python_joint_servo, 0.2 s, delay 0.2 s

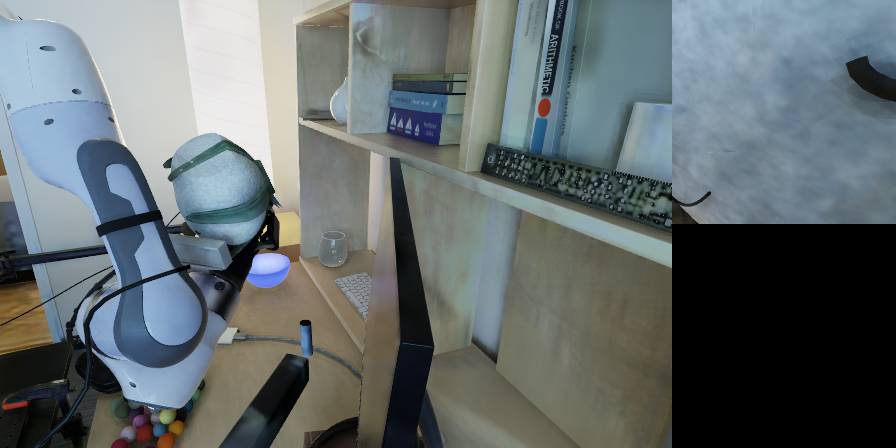R joints 16 32 -36 -141 137 50 22, 572 23 407, 58 58 57, 69 -72 3, 40. Camera 411 -650 611, 39 85 -35, 91 -42 0
arm.servo_j([0.275, 0.557, -0.629, -2.453, 2.394, 0.866, 0.385])
arm.gripper.move(0.040)

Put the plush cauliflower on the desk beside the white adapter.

arm.servo_j([0.231, 0.655, -0.616, -2.398, 2.387, 0.811, 0.378])
